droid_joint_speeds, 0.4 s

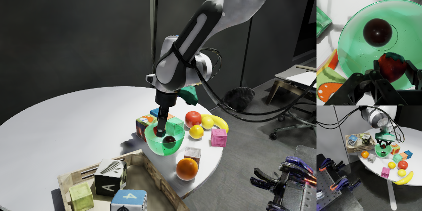R joints -11 37 5 -113 8 156 -44, 633 -61 91, 13 9 -99, -49 87 2, 45. Camera 211 578 566, 50 -75 -44, -83 -56 0

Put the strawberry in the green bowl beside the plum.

[-0.03, 0.09, 0.03, 0.02, 0.00, 0.08, -0.02, 0.95]
